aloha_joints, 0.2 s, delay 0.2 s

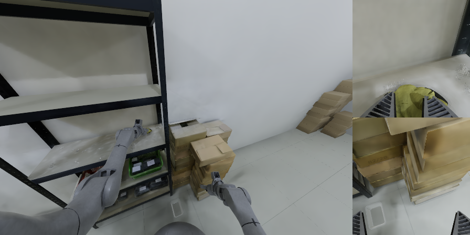R joints -68 0 0 -101 1 -54 -1, 435 -225 -219, 48 0 -88, -1 -100 0, 119. L joints 24 8 -4 -69 -1 40 -8, 810 316 30, 82 1 -57, 1 -100 0, 36. Base. Camera 58 25 636, 85 0 -53, 0 -100 0
[0.418, 0.134, -0.070, -1.210, -0.012, 0.701, -0.135, 0.30, -1.187, 0.008, -0.004, -1.769, 0.009, -0.949, -0.016, 0.99, 0.000, 0.000, 0.000]

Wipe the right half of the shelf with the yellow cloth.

[0.440, 0.171, -0.088, -1.232, -0.020, 0.706, -0.171, 0.30, -1.187, 0.008, -0.004, -1.769, 0.009, -0.949, -0.016, 0.99, 0.000, 0.000, 0.001]
